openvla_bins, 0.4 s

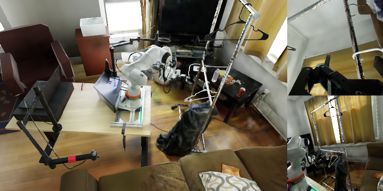R 482 -142 1800, 67 27 -69, 46 58 67, 80. Camera 1560, 0 -72 -70

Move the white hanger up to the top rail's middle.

127 154 150 123 116 121 242
